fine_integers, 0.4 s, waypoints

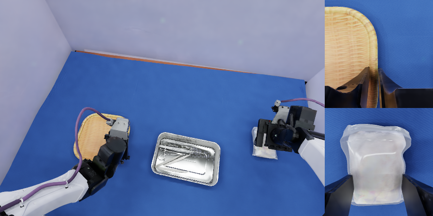R 427 -362 27, 41 -1 -91, 0 -100 1, 66. L 336 177 37, 81 1 -58, 0 -100 -1, 13. Camera 143 -1 749, 45 7 -89, 17 -99 0
42669,-36239,2653,30615,-39,6537,6584,33609,17692,3663,-27873,1,-14262,1283

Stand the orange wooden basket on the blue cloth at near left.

42767,-36186,2570,30629,16,6566,3082,33582,17660,3614,-27860,8,-14278,0
